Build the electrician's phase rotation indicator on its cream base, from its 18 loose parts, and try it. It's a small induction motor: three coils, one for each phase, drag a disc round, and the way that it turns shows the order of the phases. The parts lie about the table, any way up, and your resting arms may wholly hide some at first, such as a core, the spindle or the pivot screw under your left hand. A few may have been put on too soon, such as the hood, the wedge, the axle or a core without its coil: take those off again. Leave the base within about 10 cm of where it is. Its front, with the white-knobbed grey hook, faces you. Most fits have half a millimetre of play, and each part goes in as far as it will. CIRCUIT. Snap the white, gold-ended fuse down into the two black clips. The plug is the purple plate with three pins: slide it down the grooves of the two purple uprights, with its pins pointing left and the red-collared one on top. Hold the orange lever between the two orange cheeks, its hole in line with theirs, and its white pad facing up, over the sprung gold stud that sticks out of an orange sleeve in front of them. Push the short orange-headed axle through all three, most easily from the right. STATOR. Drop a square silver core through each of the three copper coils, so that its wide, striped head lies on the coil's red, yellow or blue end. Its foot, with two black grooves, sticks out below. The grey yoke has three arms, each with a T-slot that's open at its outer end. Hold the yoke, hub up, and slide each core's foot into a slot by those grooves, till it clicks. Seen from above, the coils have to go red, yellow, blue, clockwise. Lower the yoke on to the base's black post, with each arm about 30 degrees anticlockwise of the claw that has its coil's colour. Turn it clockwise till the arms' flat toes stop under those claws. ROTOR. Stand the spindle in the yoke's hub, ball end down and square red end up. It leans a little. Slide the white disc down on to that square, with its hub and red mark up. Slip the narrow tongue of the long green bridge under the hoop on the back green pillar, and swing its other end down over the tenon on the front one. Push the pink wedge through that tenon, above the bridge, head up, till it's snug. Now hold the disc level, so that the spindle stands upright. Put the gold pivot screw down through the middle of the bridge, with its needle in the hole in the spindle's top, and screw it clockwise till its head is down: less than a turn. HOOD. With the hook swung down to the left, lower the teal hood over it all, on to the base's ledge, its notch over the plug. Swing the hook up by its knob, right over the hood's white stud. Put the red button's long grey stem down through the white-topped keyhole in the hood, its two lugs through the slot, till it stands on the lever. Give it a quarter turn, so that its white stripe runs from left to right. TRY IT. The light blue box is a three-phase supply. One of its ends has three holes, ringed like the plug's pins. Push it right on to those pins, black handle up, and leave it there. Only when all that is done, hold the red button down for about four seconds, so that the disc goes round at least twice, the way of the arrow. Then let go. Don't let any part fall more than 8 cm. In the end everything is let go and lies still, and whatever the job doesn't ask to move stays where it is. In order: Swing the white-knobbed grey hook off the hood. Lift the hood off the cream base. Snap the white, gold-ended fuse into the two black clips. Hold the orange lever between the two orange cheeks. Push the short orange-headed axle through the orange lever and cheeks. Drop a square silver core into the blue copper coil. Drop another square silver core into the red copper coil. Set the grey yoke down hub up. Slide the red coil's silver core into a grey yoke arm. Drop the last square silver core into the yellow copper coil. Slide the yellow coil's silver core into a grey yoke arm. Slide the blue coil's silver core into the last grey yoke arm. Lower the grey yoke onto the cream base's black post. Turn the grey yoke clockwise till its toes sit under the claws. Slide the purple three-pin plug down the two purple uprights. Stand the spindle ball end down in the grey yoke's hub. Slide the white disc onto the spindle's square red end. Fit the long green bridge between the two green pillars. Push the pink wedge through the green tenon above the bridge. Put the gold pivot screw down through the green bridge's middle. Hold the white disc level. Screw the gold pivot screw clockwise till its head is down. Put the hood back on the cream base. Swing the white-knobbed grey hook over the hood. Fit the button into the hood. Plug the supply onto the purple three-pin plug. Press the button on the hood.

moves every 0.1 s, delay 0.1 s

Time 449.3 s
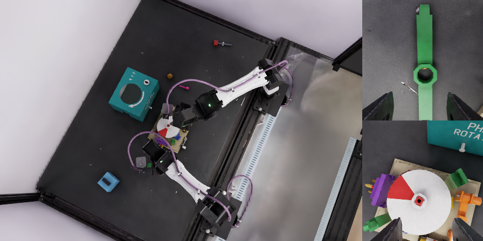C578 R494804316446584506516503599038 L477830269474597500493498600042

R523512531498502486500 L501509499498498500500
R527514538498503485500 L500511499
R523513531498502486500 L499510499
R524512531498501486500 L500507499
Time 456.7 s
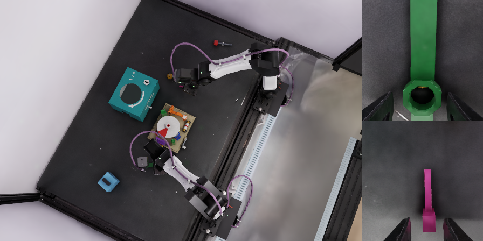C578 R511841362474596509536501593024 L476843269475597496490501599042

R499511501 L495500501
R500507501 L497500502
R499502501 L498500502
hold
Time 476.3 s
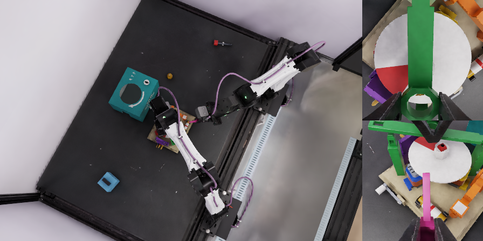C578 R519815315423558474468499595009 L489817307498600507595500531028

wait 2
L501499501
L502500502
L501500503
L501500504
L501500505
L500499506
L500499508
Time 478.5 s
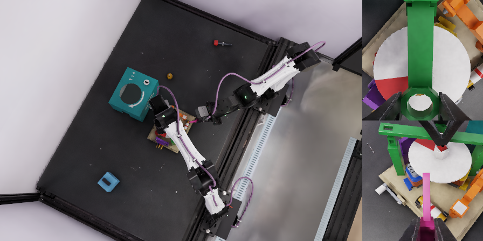C578 R519815315423558474468499595009 L488818310498599510595499532028

hold
L501499499
L501499499
L501499499
L501499499
L501499499
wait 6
L500499498
L499500498
L499500498502500500490
L499501498
L499501497502500500490
L500501497503500501490
L500502498504500501490
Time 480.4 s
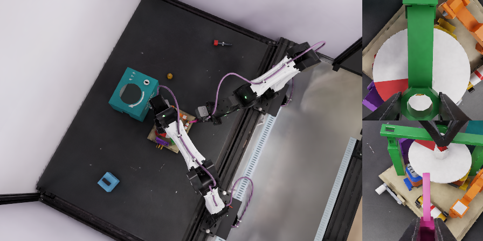C578 R519815315423558474468499595009 L488819310497599510595500532028

L500503498505500501490
L500503499505500501490
L500503499506500501490
L500504499506500501490
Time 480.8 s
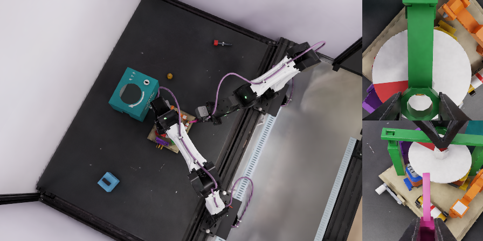C578 R519815315423558474468499595009 L488819310495599514595501532028

L500504500507500501490
L500504500507500501490
L500504500507500500490
L500504500507500500490
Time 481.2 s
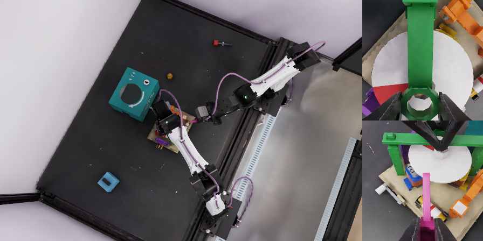C578 R519815315423558474468499595009 L488820310492598519595502532028

L500504500506500500490
L500503500505500499490
L500502500503500499490
hold
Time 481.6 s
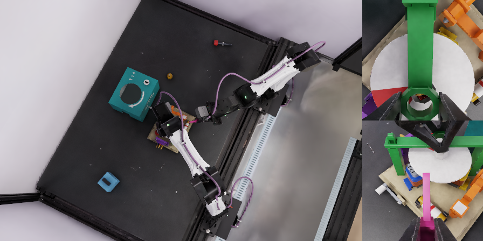C578 R519815315423558474468499595009 L488821310491597522595502532028

hold
hold
hold
hold
hold
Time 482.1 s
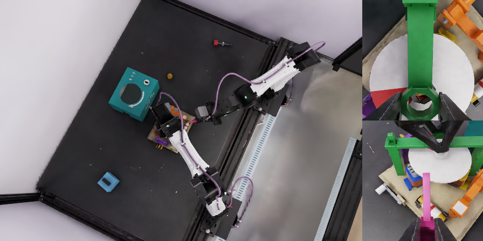C578 R519815315423558474468499595009 L488821310492597524595500532028

hold
hold
L500499500500500500514
L500497500500500500514
L501490498500500500513
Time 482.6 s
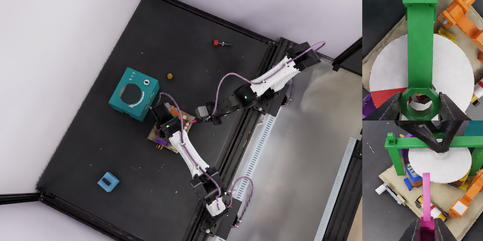C578 R519815315423558474468499595009 L489822310492597524595500532039

L500482497
L500471496
L500459496
L498453499503499501500
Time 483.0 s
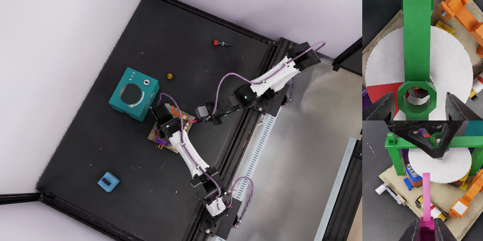C578 R519815315423558474468499595009 L489821309494597522595499532040

L498453499504498500500
L500459492504496497500
L502462487505494494500
L504465478508491490500
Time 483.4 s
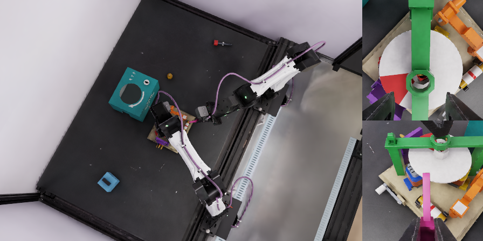C578 R519815315423558474468499595009 L489813308495597524594497533040

L505466473511488487500
L507470470514487484500
L510478469514486482500
R497500497501500497492 L512485472515487481500
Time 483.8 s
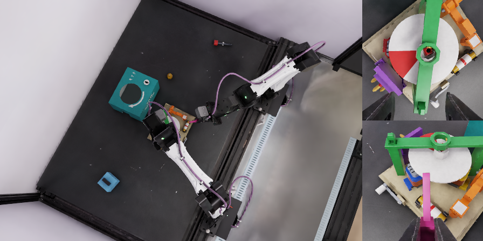C578 R519815315423558474468499595009 L488806300503594533589483543040

R495500494502500494492 L511488477516487482500
R492501489503500489492 L509487482517488485500
R488500484504500485492 L507485487518489487500
R489502482506500480492 L505484493517492491500
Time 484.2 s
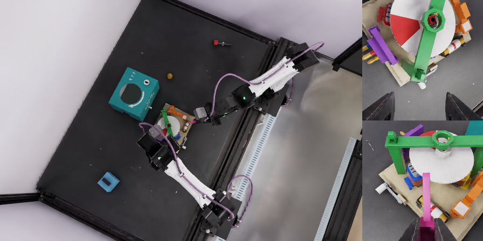C578 R517814312426563476468498595009 L491806288514588546575460553040

R492506483507500476492 L504485497515494493500
R496510485508500473492 L503487499513495494500
R500513487508501471492 L502488497512494494500
R503515488508500469492 L502489491515492493500
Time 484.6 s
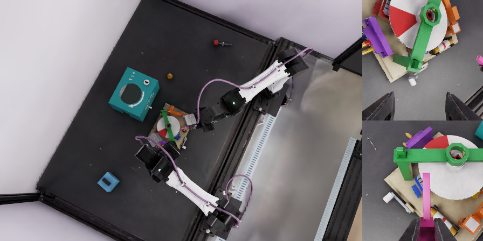C578 R511813307437575480468498595009 L492805285516582555569450553040

R505515487508500469492 L502488486517490492500
R507515488508500470492 L503487481521488492500
R508515489508501471492 L503486481523488492500
R511515491507501474492 L503488481524488492500
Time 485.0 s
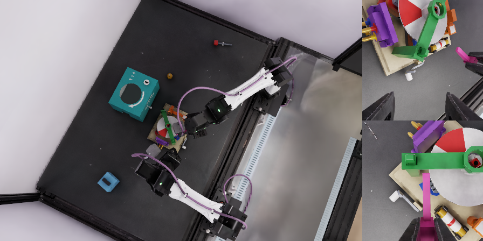C578 R506814301457589487467498594009 L493806277514571569555436554040

R512513494506501478492 L503488483522490493500
R514512498504501483492 L502488489519494496500
R511512500502501487492 L502489493516496498500
R507513500501501491492 L501490495514498500500
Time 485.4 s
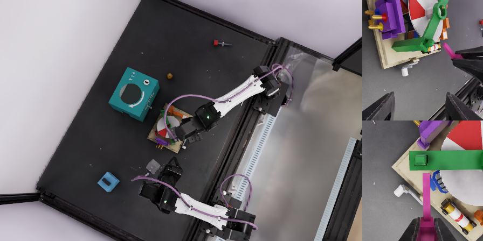C578 R506816300469595491467498595009 L494807270510560579544426551040

R503513498500501493492 L501493495512499500500
R501511498500501495492 L500492497510500501500
R501507498500501495492 L501493499508501502500
R501504498499501496492 L501495500507502503500
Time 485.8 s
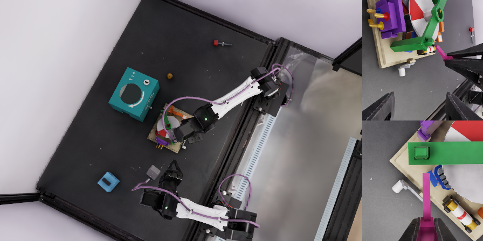C578 R507819300472596492467498594009 L494808268508553584539421547040

R501502498499501497492 L501497499505502503500
R502503499499501496492 L500498499505502503500
R503503499499501496492 L500498499504502503500
R502503500500501497492 L500497501504502502500
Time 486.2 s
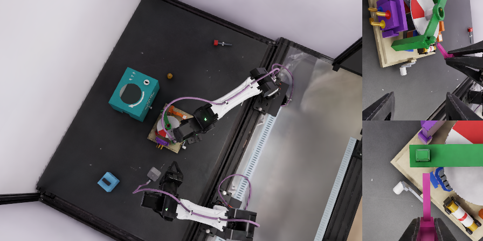C578 R507819299473596492467499594009 L495809266508552585540420545040

R503503501 L499495502504502502500
R502502502 L499494503504502502500
L499494503504502502500
L499494502504502501500
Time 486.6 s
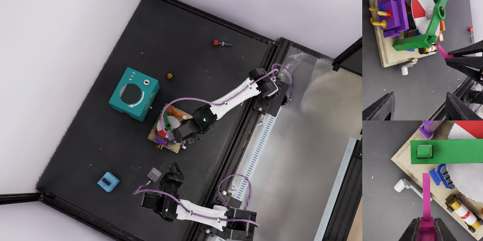C578 R508820299475597492468499595009 L495810266507551585541420545040

L500494502503502501500
L499494502503501501500
L500496502
L499497501
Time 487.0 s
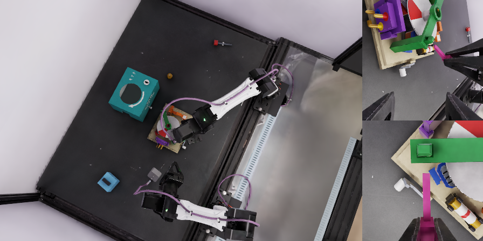C578 R508820299475597492468499595009 L495809267508549587542420542040

L499498501
L499498501
hold
hold
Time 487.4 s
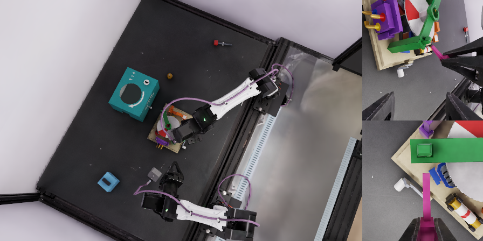C578 R508820299475597492468499595009 L495808267508549587542419541040

hold
hold
hold
hold
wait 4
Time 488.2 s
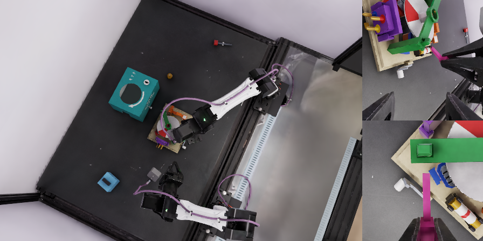C578 R508820299475597492468499595009 L494808267508549587542419541040

R498501499
R497503498
R495503498
R494502499
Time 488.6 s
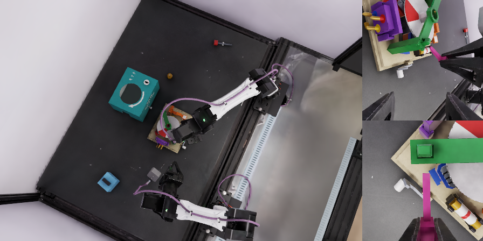C578 R507821299476597493468499595009 L494808267508549587542419541040

R493500499
R494499498
R496499498
R498499499
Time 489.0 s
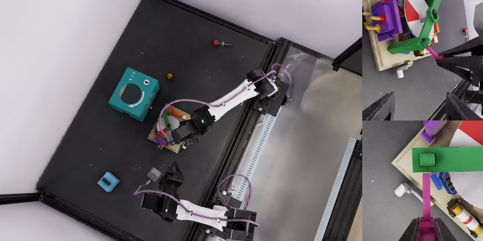C578 R506821298475597492468499595009 L494808267508549587542419541040

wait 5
R499500500499501500492
hold
R499500500499502500492
R498500500
hold
hold
hold
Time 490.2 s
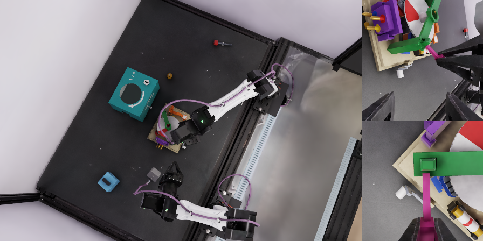C578 R505821298475596492468499595009 L494808267508549587542419541040

hold
hold
hold
hold
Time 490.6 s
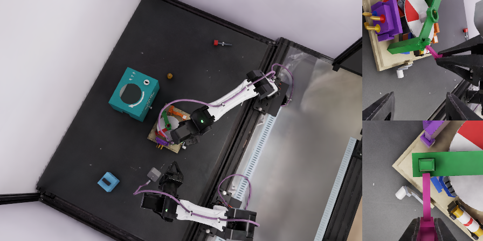C578 R505821298475596492469500595009 L494808267508549587542419541040

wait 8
R499500500
hold
R498500500
R498501500
R498501500
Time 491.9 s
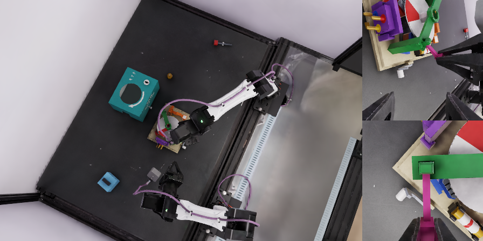C578 R505821298474596492470500595009 L494808267507549587542419542040

R498501500
R498500499
R496500499
R496501499
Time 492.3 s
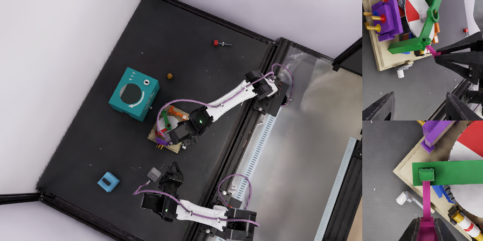C578 R503821297474596491470500595009 L494808267507549587542419542040

R496501499
R497501499
R497501499
R497501500
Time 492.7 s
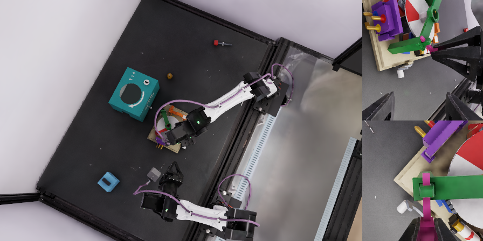C578 R500821296473596491470501595009 L494808267507549587542419542040

R498501500
R499501500
R499501500
R498501500
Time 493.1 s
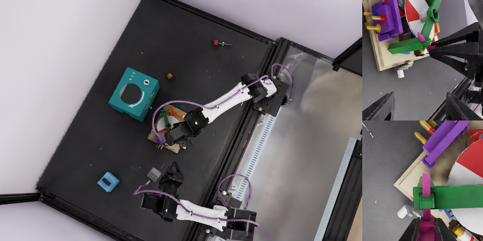C578 R499821296474596491471501596009 L494808267507549587542419542040

hold
hold
hold
hold
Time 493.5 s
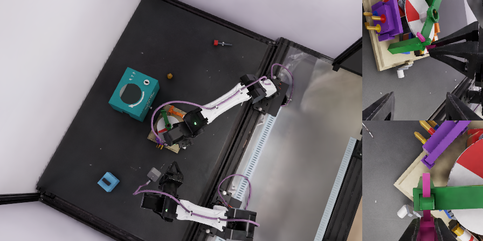C578 R499821296475596492470500596009 L494808267507549587542419542040

hold
hold
hold
hold
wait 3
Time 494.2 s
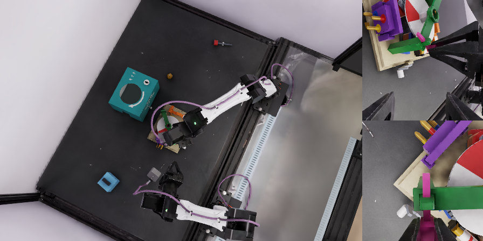C578 R499821296475596492470500595009 L494808267507549587542419542040

hold
R496500498
R494499498499501502492
R494499498
R491498497498501504492
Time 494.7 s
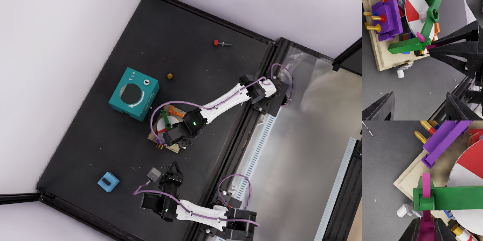C578 R499821296476597492469500595009 L494808267507549587542419542040

R488497496498501505492
R488497496498501505492
R486495495497501507492
R483494494497501508492
R483494494497501508492
R483494494497501508492
R483494494497501508492
R483494494497501508492
R483494494497501508492
R483494494497501508492
R483494494497501508492
R483494494497501508492
R483494494496501508492
R483494494497501508492
R483494494497501508492
R493497498498501504516 L500500500500500500506
R504499501500500500516 L500500500500500500506
R503492501500500500514 L501501504497502500505
R509485503 L501502508494504500500
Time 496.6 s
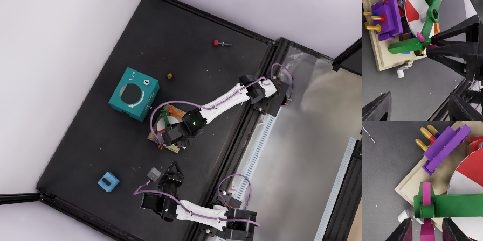C578 R497821295474596491470501595023 L494808267507549587542419542045

R510473503502500497500 L502503513489507501500
R512464502502499497500 L502505516485509500500
R514466505502499496500 L503509516480511500500
R518474508503499495500 L504511515477511500500
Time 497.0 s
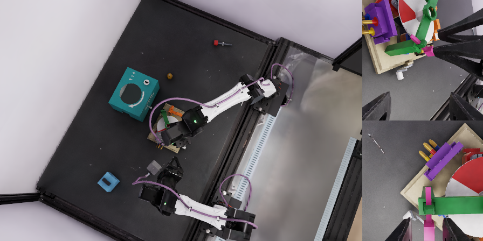C578 R495812294470595489470501595023 L494807272513556582549425544046

R519481517504498494500 L505513512475511501500
R518482525503498495500 L506514509475511502500
R515485538502497497500 L506514505476510503500
R513483547500495500500 L506514503477510503500
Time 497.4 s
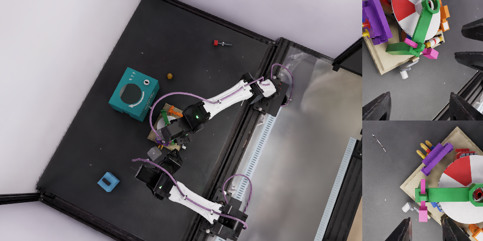C578 R496807298472595490468501595023 L494807279520573565560438550046

R515480547499494502500 L505513500480509503500
R511474544497492507500 L504512500481508503500
R508474540495491510500 L504511499482509504500
R508480539495490510500 L504510500482510505500
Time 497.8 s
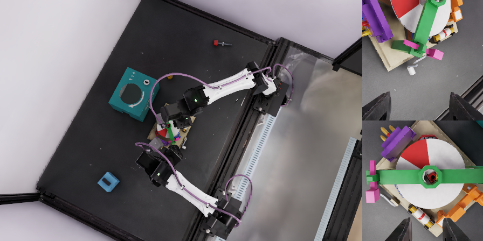C578 R497805315471595489466500594023 L495809282522583551567449554046

R507484541495490509500 L504510501482511506500
R505486540495489510500 L504510500482511506500
R505487539495488510500 L504510500483511506500
R506487538495487511500 L503510499483511507500
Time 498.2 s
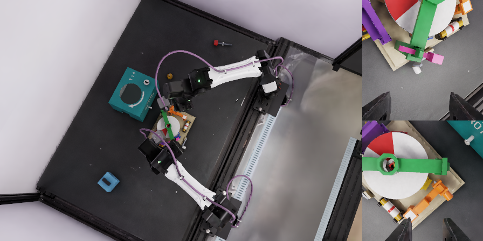C578 R496805331466593484461502592023 L495809286520590538576461552046

R506486536495487511500 L503509499483511508500
R507486535495487511500 L502509499483512508500
R507487534495486511500 L502508500484512508500
R508488534494486511500 L501509500484511508500
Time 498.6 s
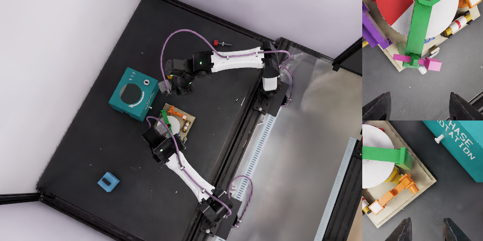C578 R495804345461590479456502590023 L496810289516595527583472549046

R509488533494486511500 L501509499484511509500
R509488532494486510500 L501508499485511509500
R509487531495485510500 L500508499486511509500
R509488529494485510500 L499507499486511508500
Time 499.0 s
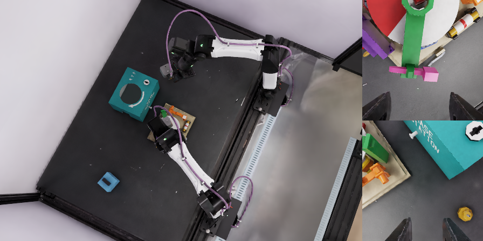C578 R494803362455585472449501586023 L496811293509598515590485542046

R507493529494486509500 L499508499487510508500
R506498529494486508500 L499508499488509507500
R505502528493486507500 L500508498489508506500
R506510524493486506500 L499510497490506505500
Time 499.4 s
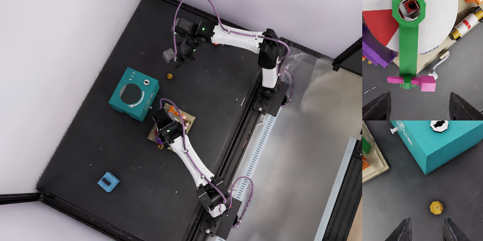C578 R494803376450580467443498582023 L496811295504600509593493536046

R506515520493487506500 L499514497492505504500
R507511507493489504500 L500514495493504502500
R505518497493490505500 L499511494494503501500
R504523491493490506500 L500510493494502501500
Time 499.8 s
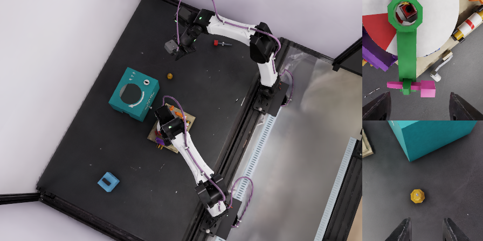C578 R494810387449577461437498578023 L496812296501600505594497534046

R503520488494492505500 L500510493494502501500
R505532488494494502500 L500510493494502501500
R504537489494496501500 L501510493494502500500
R505539487495496501500 L501509493495502500500
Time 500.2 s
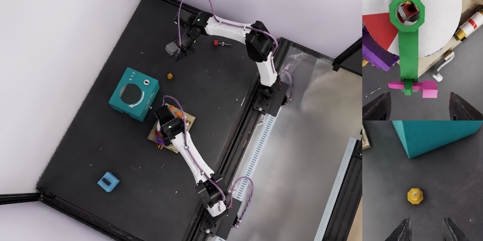C578 R494818387448574457433496574023 L496813296500600504594499533046

R504530488495497501500 L502507494496502499500
R503524488495497501500 L502504495
R502518487495498502500 L502502497
R503518486495498501500 L501502498
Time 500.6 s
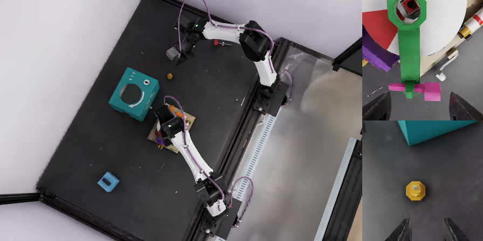C578 R494827387449574457432496573023 L496815295500600501595499532046

R505519484494498500500 L501501498
R504515484494498499500
R503511483494498499500
R503508481494498499500
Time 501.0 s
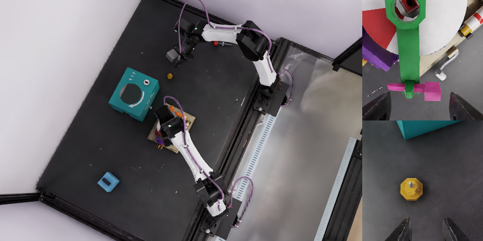C578 R493832387447573457432494573023 L496815295500600501595499531046

R503508480494498498500
R504510479493498498500
R503511477493498497500
R504510476493498497500
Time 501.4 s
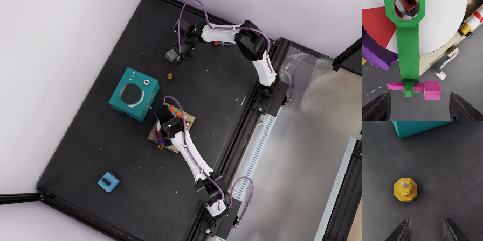C578 R492834388446573458432492573023 L496815295501600500595499531046

R505507476493498496500
R507504478493499496500
R508503480493499496500
R508503480493499496500
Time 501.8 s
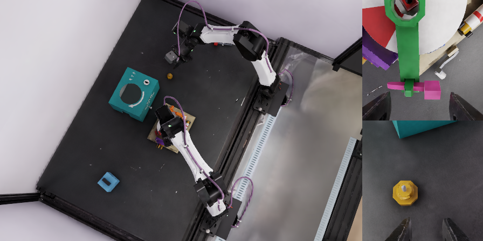C578 R491835387446573458432492573023 L496815295501600500595499531046

R508503480493499496500
R507502482493499497500
R505499487495499498500
R503496493497499499500
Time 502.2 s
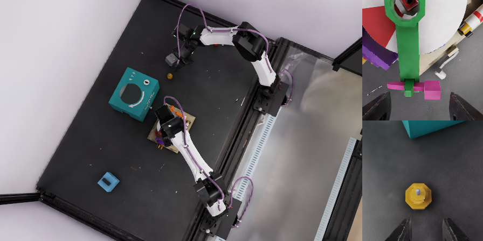C578 R493837382449572454431498573023 L496815295501600500595499531046

R502496497
R502496499
R501496500
R500496501
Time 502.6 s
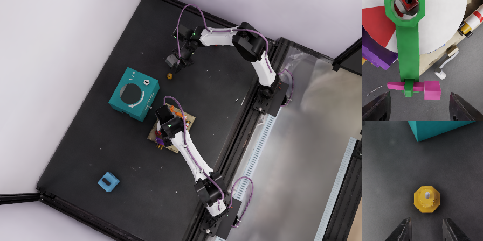C578 R493837382450572452431500572023 L496815295501600500595499531046

R499496501
R498496502
R498495502
R498496502
